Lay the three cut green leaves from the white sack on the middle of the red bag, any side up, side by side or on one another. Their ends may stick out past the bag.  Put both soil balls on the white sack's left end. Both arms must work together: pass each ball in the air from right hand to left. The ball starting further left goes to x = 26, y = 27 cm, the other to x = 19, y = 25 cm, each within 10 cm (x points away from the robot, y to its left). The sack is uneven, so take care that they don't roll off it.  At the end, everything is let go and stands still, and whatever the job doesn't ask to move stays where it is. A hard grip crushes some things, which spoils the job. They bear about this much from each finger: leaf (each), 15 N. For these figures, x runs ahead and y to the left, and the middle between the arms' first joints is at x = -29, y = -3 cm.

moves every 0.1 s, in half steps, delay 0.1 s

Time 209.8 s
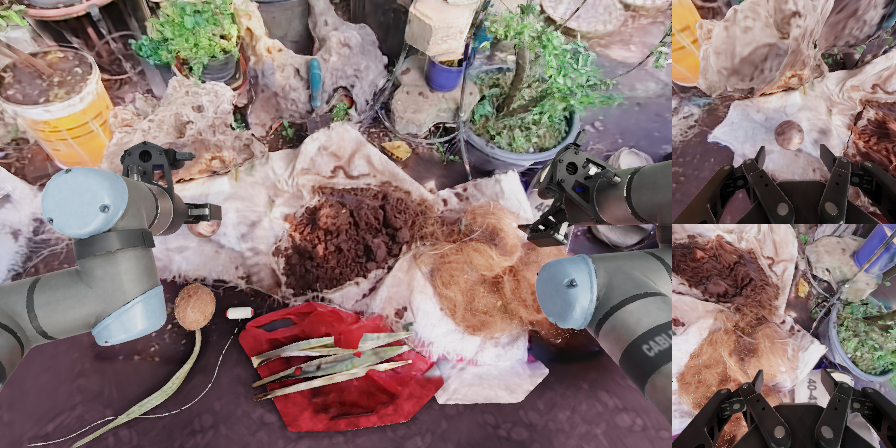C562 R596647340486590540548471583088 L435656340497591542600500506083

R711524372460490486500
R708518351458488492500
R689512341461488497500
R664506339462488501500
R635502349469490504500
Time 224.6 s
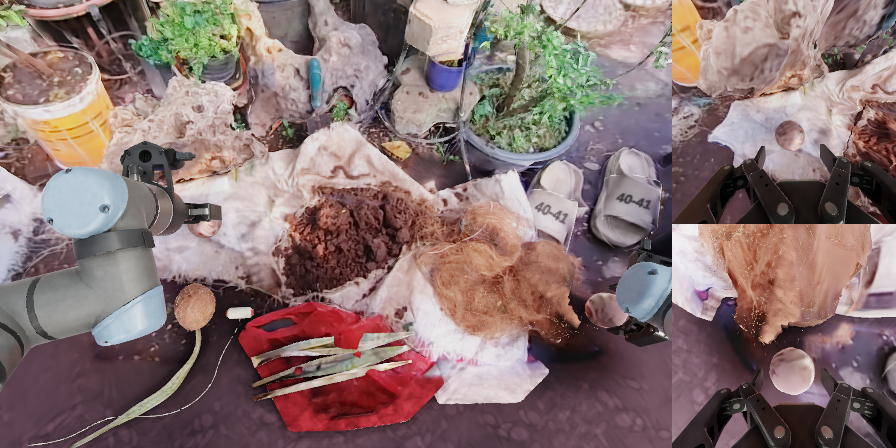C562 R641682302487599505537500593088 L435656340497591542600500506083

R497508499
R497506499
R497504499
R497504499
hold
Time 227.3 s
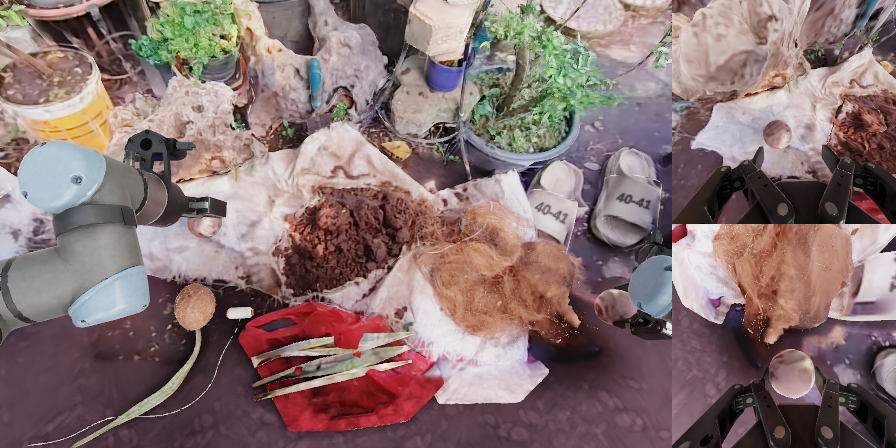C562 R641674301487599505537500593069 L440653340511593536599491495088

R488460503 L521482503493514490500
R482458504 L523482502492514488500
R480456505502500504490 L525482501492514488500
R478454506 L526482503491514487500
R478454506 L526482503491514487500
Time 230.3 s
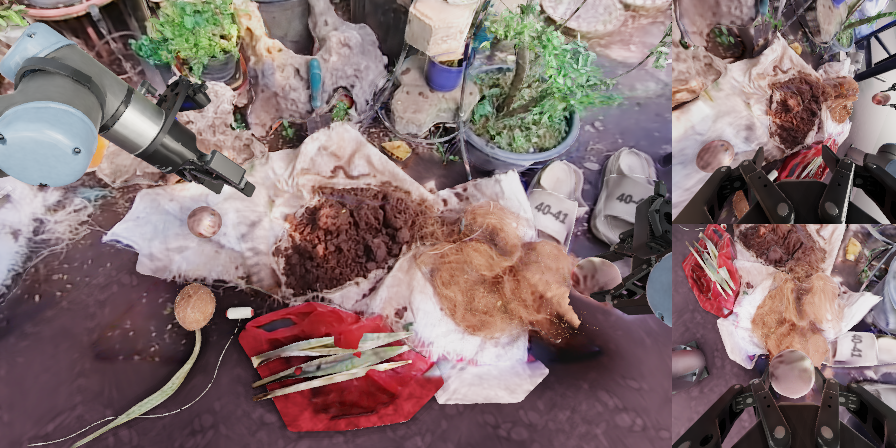C562 R611644306476597510540500591069 L463637341555583494576447461088

R460466509 L527480500491516487500
R460466509503502505490 L527482500491514487500
R459466507 L526482503491514487500
R461466506 L526482503491514487500
R461466506504502505490 L526480503491516487500
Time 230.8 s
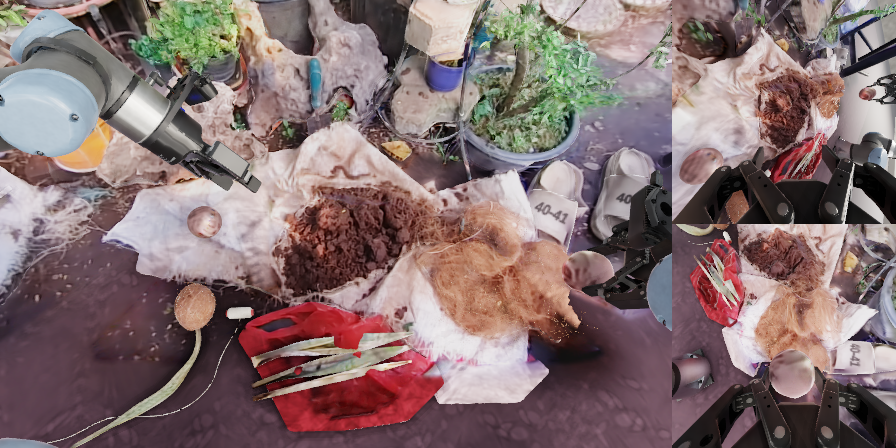C562 R605639307474596511541501591069 L467634341560579486568440458088

R463468507 L525480501492516488500
R463468507 L525482501492514488500
R466470508 L523484502493514490500
R470472506502500504490 L521486501495512489500
R471474505 L519486502496510491500
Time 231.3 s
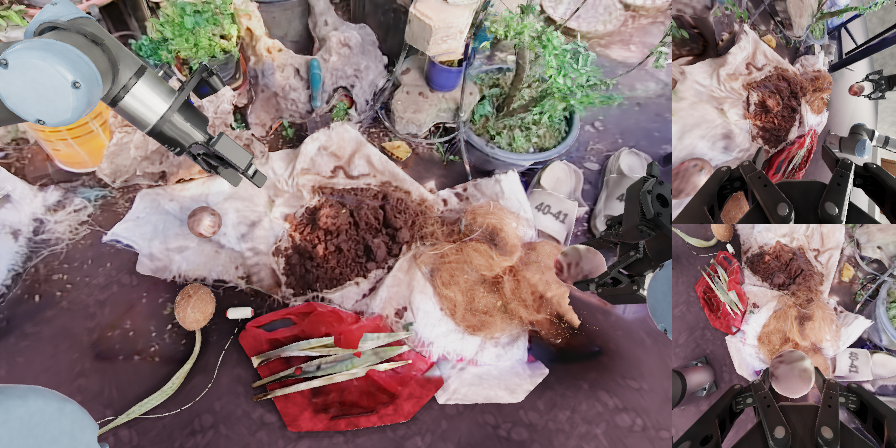C562 R600635308472595512542500591068 L471631341563574478561435456088

R474478506 L518488500496510491500
R476480505502500504490 L516488501496508491500
R479482503 L514490502495508494500
R482482504 L512490501495508494500
R486484503 L510492502497506495500
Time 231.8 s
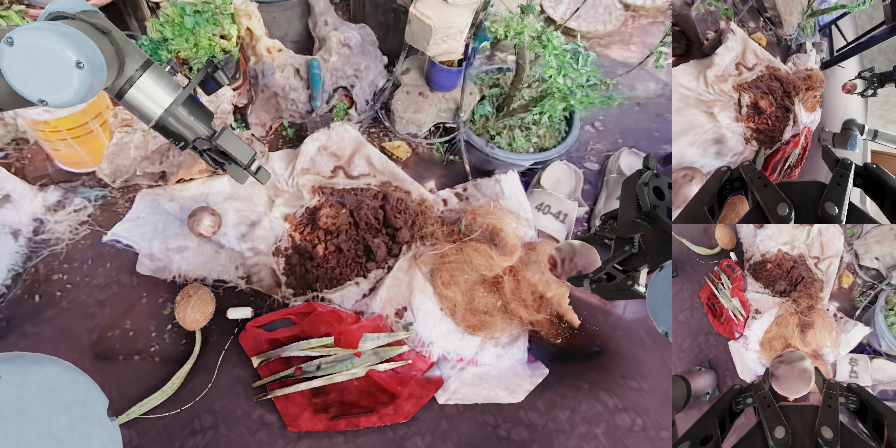C562 R596632308471595513542501591068 L473629341565571473556431455088

R487486504 L509494500498506496500
R488486503503502501490 L507494501
R488488503 L507496501498504496500
R488488503 L507496501
R490488503 L507496501
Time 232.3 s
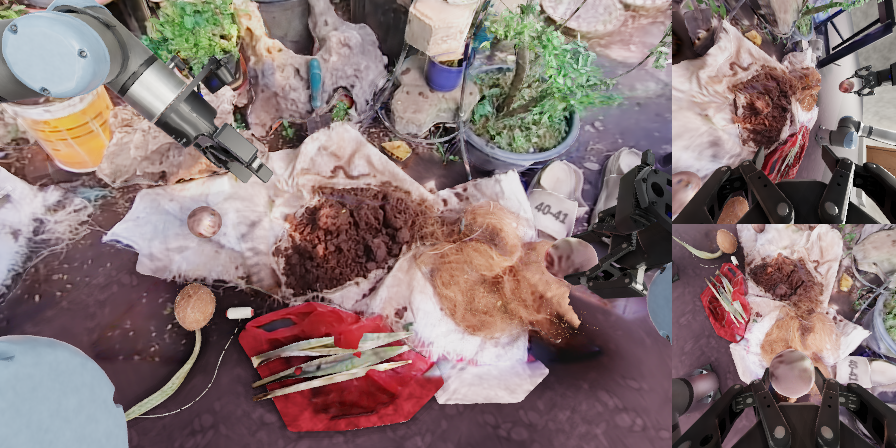C562 R594631309470595513542500591068 L474629341566569470554429454088

R490490503 L507496501498502496500
R492490502501500502490 L505496502
R493490504 L504496500
R493490504 L504496500499502498500
R493492504 L504496500
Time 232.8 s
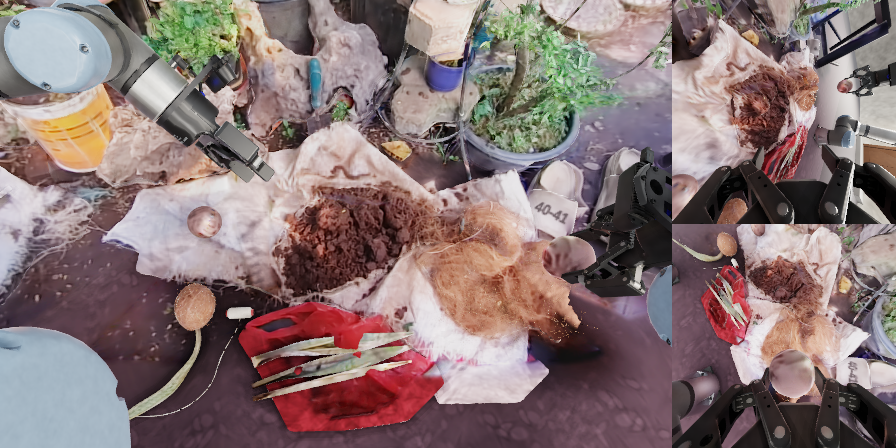C562 R592630309470594514542500591068 L475628341567568469552428454088

R493492504 L504498500499504498500
R492492502 L504498500
R492492502 L503498501
R494492501 L503498501499502498500
R495492503
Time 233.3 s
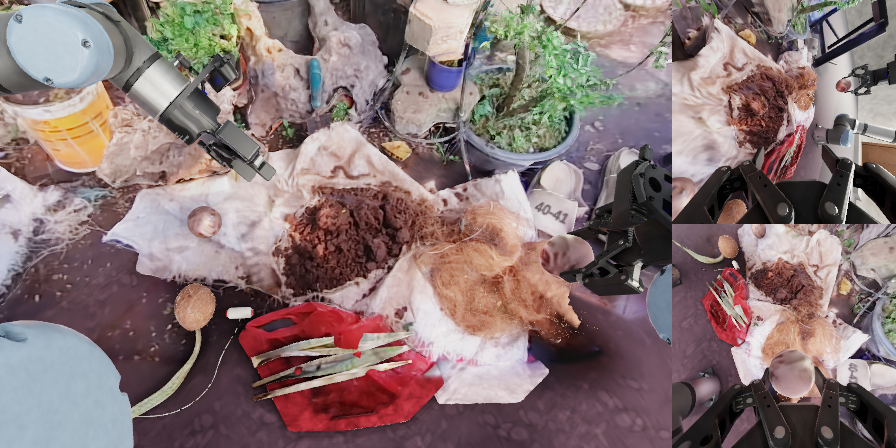C562 R591629309470594514542501591068 L476628341567567468551427454088

R495492503503500501490 L503498501
R495492503 L503498501499502498500
R496492502
R496494502
R498496501
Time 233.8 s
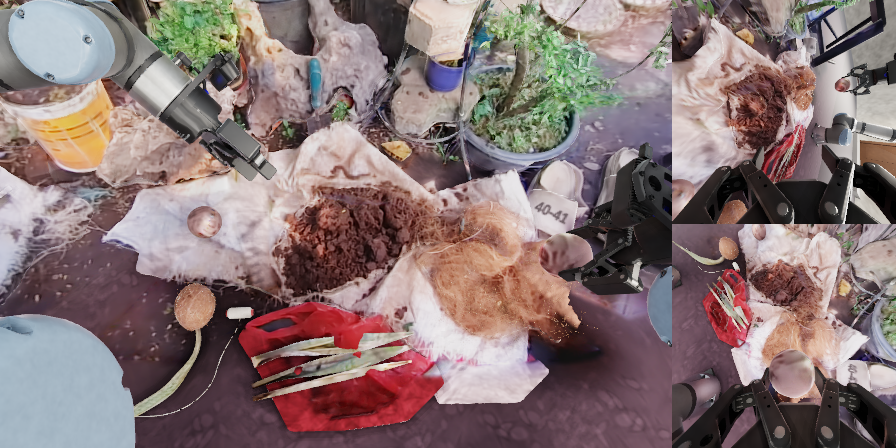C562 R590628309469594514542500591068 L476627342567566467550427454088

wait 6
R497500504
R492504515
R482508531504502500490
R470514553507502501490
R456520573511504499490
R438526591513506500490
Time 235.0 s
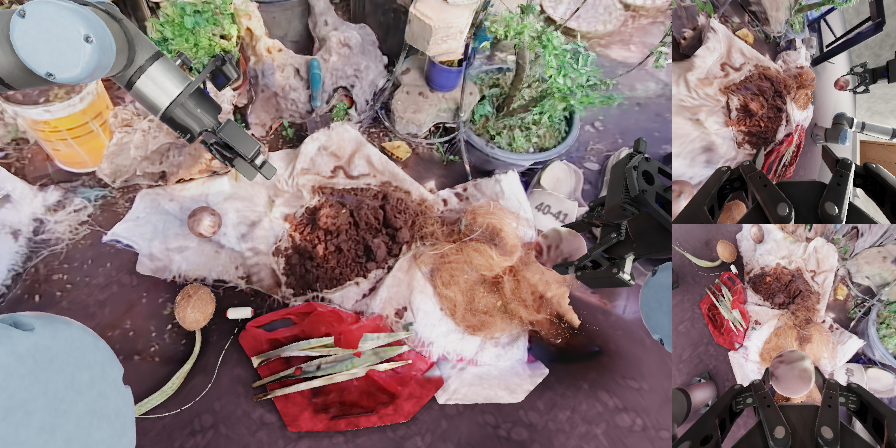C562 R588628313469594517543498590068 L476627342567566466549426454088

R420530604519506502490
R399532616520508504490
R379534622523508506490
R359534622525508510490
R340534619527510514490
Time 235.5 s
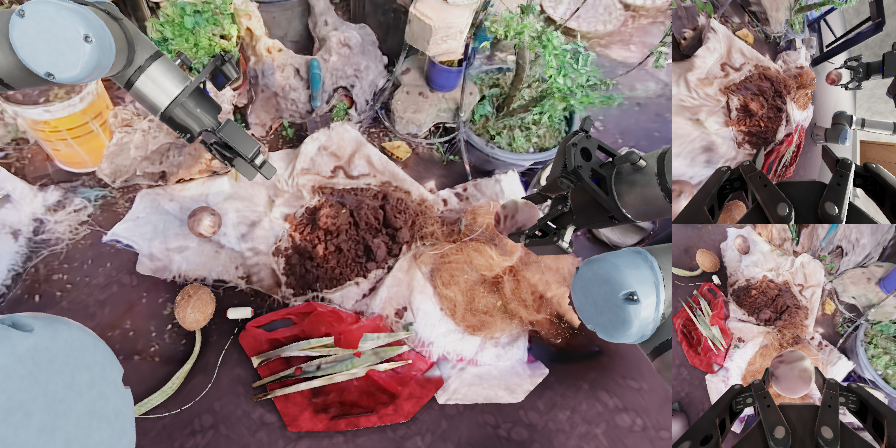C562 R576632328469591526546490588068 L476627342567566466549427453088

R323532611527510518490
R308530599527510523490
R295528582527510527490
R288524564527508532490
R284520546525508537490
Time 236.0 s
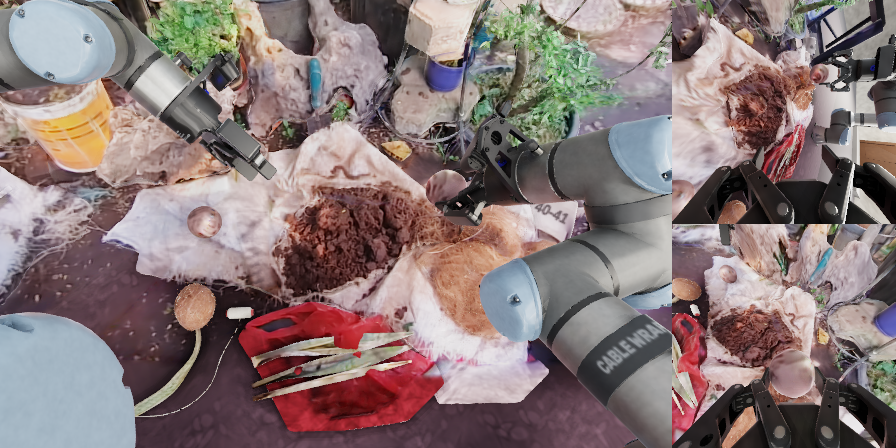C562 R549637345462583541551482584068 L476627341567566466549426454088

R285516525522506540490
R289512505518506542490
R298508488515504544490
R308504472513504545490
R322502460510502544490
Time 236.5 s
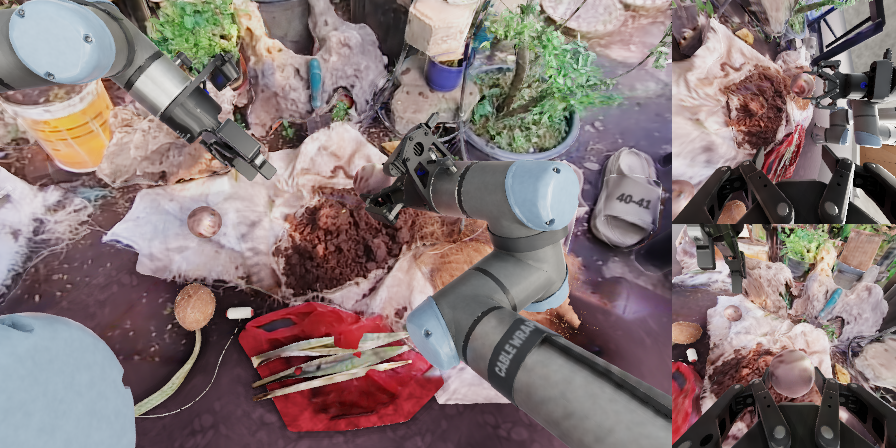C562 R517639349448568551558484580068 L476627341567566466549426454088

R340500451507500541490
R361498448504500540490
R381498447502498535490
R403498452500498531490
R423498457499498525490
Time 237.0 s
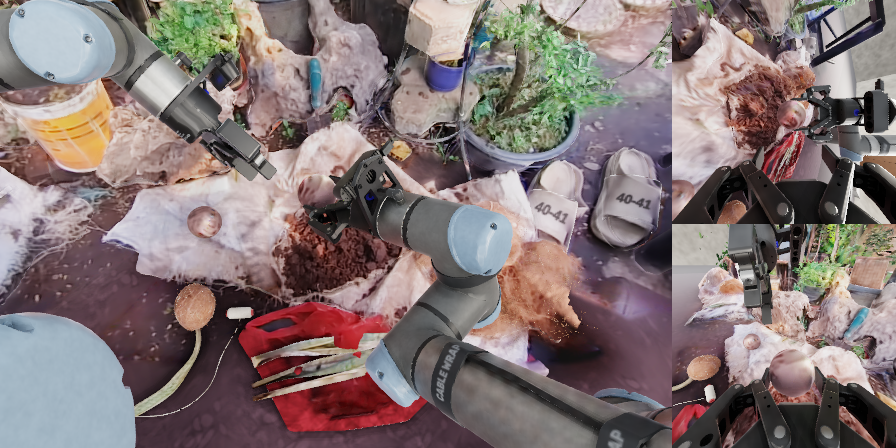C562 R493638342435553554560494580068 L476627342567566466549426454088

R447500468500500518490
R468500480499500512490
R481502489499500507490
R491502495
R495502498
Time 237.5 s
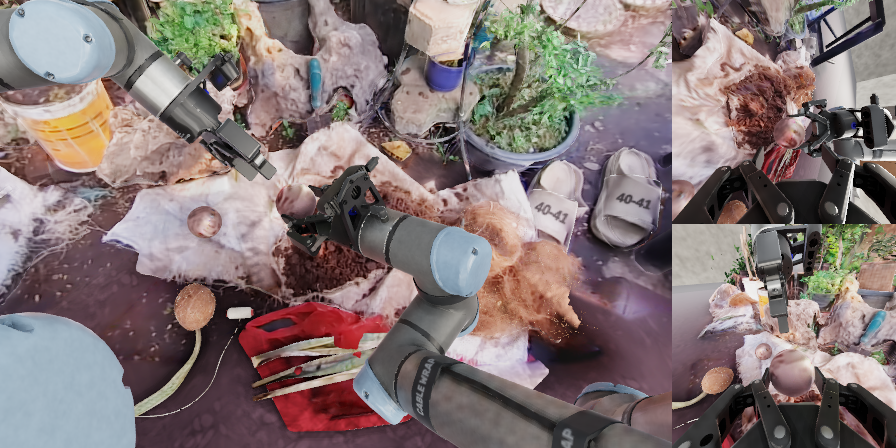C562 R486638338430547553560500580068 L476627342567566466549427453088

hold
hold
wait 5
L507508496
L513514494
L520522490
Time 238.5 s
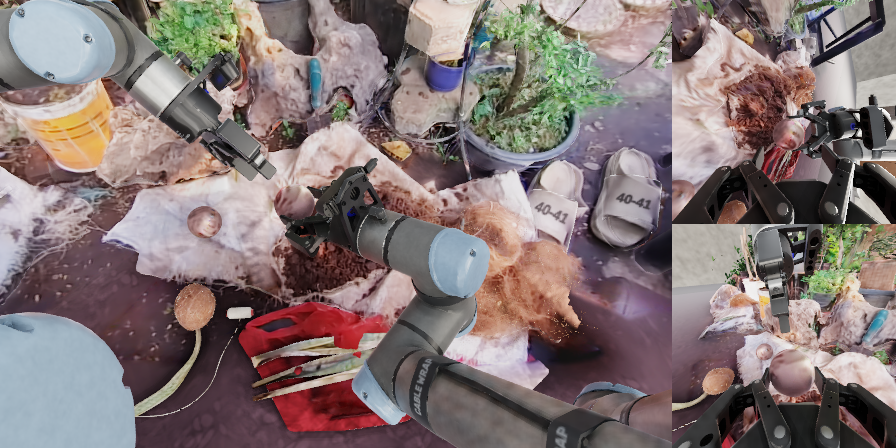C562 R485638337429547553560500580068 L476627342567566467549427453088

L526524485
L528526484
L528526484
L522520487
L523520489
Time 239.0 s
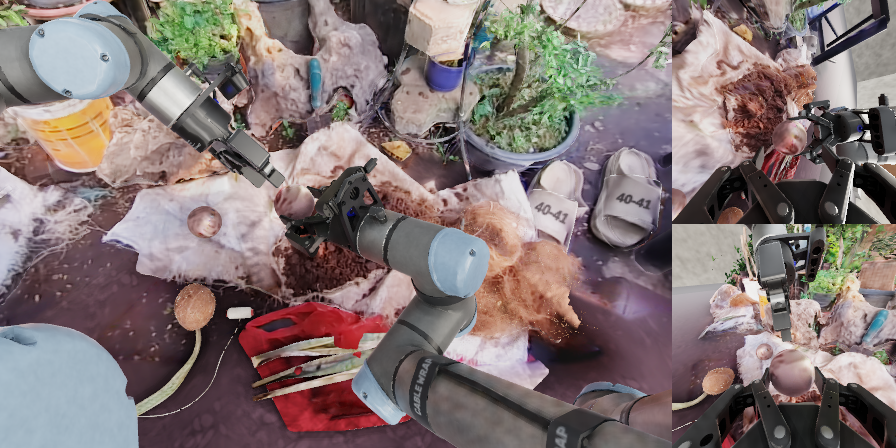C562 R485638337429547553560500580068 L480631340567566466549427453088

L522518489
L522518489
L516512492
L513512491
L513510491
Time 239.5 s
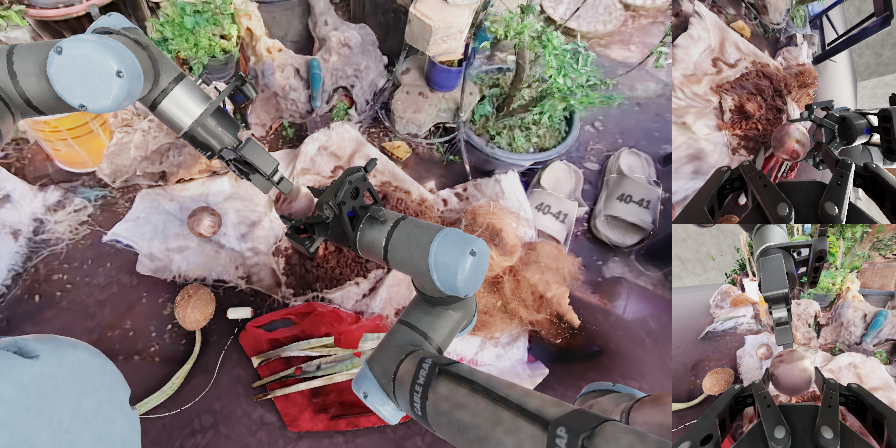C562 R485638337429547553560500580068 L483634339567566466549427453088

L513512491
L513512491
L513510494
L513508494
L511508495
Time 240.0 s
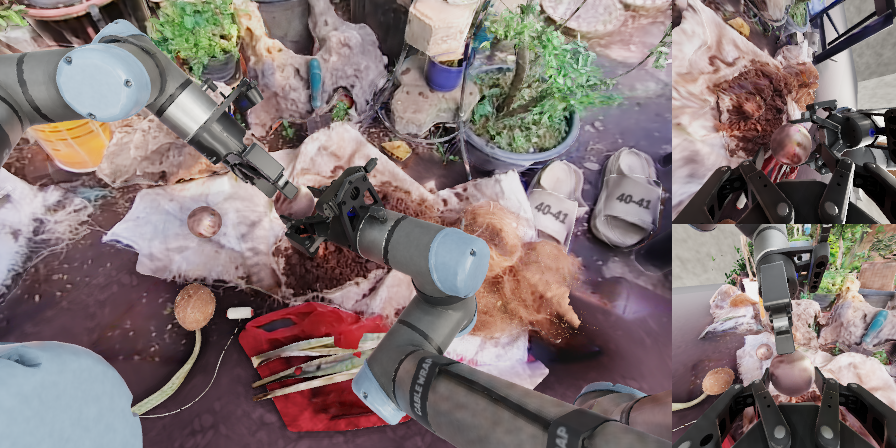C562 R485638337429547553560500580068 L484635338567566466549427453088

L511508495
L510508493
L510508493
L508506494
L508506494
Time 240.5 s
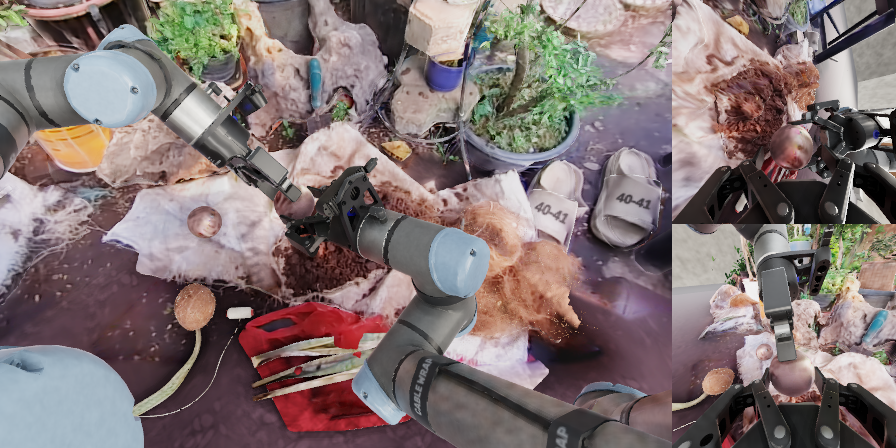C562 R485638337429547553560500580068 L486637337567566466549427453088

L509504496
L507504496
L507504496
L507504496
L506504495
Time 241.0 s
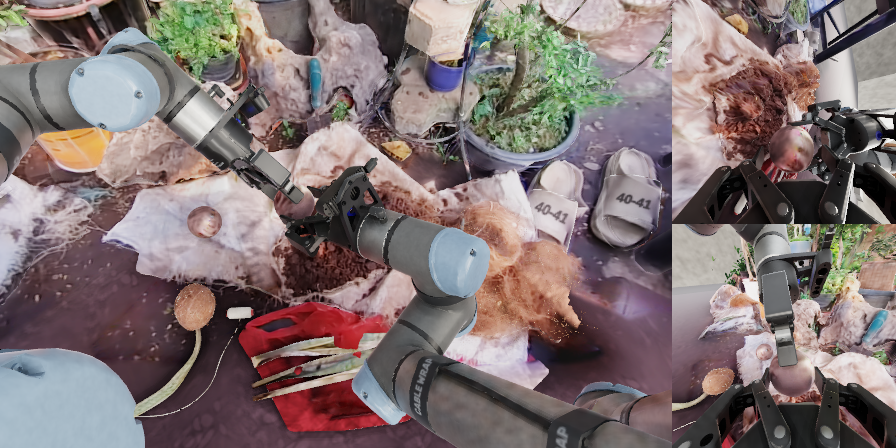C562 R485638337429547553560500580068 L487638337567566466549427453088

L506504495
L506504495
L506506495
L507504496
L505504497498498501460
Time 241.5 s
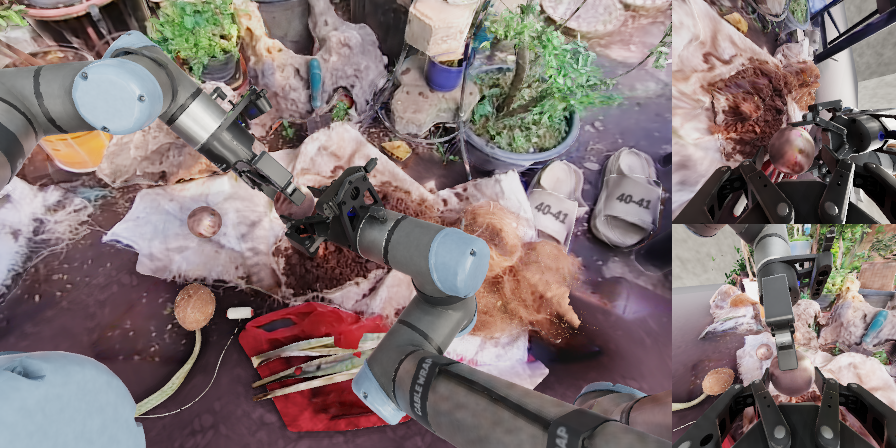C562 R485638337429547553560500580068 L487638336567566466549427453088

L505502497498498501460
L503502496498498501460
L503500496
L503500496500500500460
L501500497497500499460
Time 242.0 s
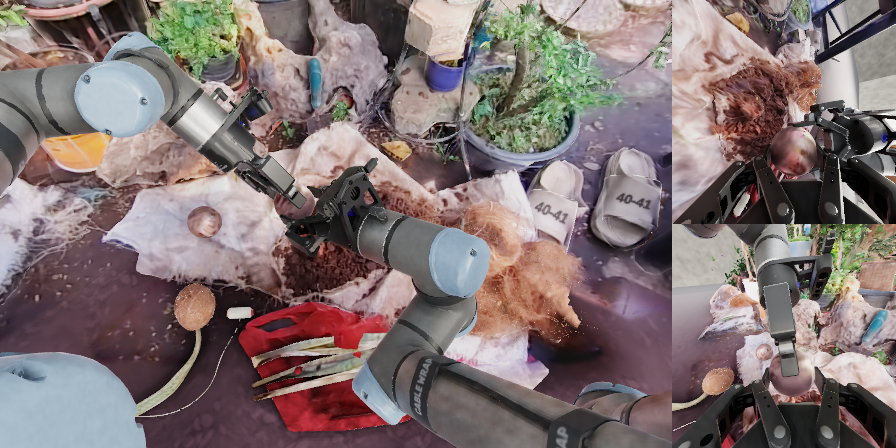C562 R485638337429547553560500580068 L487639337567567467550427454066

L499500498499500498460
L501500497499500498460
hold
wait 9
R500502500500500500520
R500502500500500500520
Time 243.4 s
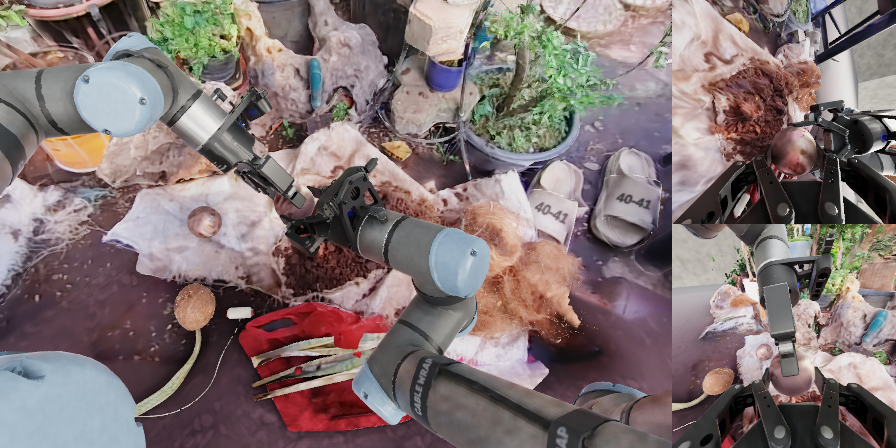C562 R485638337429547553560500580068 L487639337567566467550427454066

R513492491500500500520
R524482481500500500520
R548466466500500500516
R566450452
R582440440
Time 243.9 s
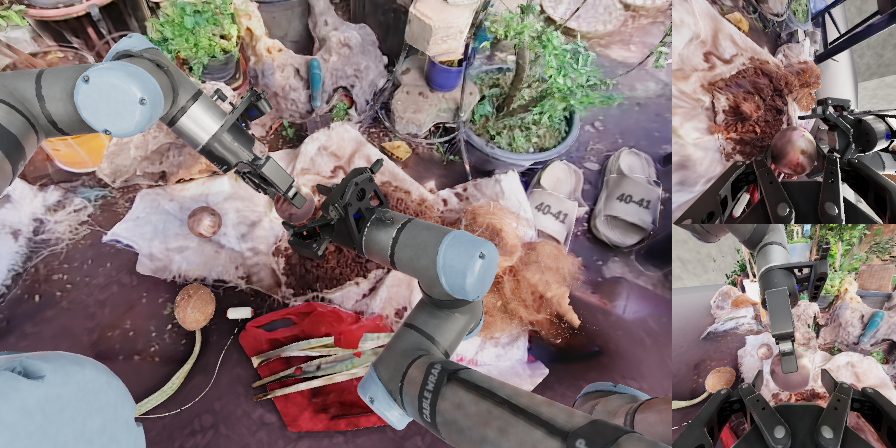C562 R488636335429547553560500580088 L487639336567566467550427454066

R591432431
R588436435
R581442438
R558458456
R538474473
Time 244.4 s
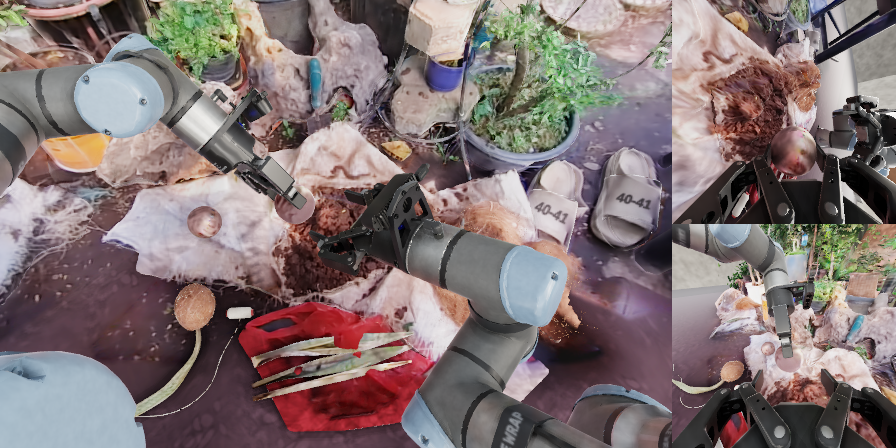C562 R500626326429546553560500580088 L487639336567566467550426454066

R522486485
R512494492
R505498496
R504500498
hold
